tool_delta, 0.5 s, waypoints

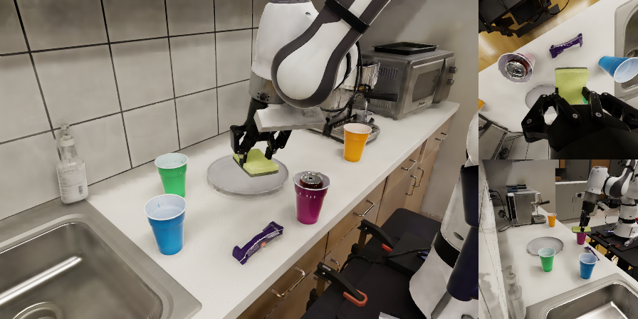R 37 342 660, -13 97 18, -93 -6 -37, 58. Camera 654, 0 46 89, 100 0 0

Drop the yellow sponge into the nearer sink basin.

R527573493500499497491
